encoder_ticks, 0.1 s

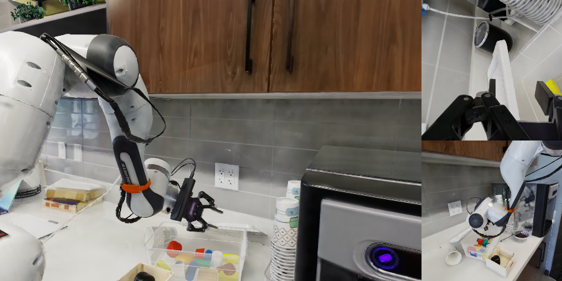R joints 12 24 3 -122 -100 125 27, 661 14 177, 64 -65 -41, -55 -2 -83, 49. Camera -70 -408 545, 84 53 -11, 53 -85 3
2180,2324,2081,665,905,3475,2351,49

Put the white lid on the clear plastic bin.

2196,2363,2070,684,841,3433,2388,49
